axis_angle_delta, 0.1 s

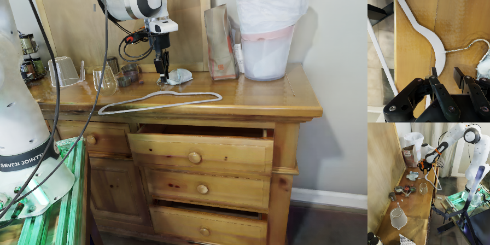R 417 319 62, 0 0 -100, 46 89 0, 35. Camera 218 -589 346, 24 85 -46, 94 -32 -10

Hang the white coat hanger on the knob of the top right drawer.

position: -0.4 0.0 -2.5; rotation: 0.55 0.29 -0.78 0.3; gripper: 3.6
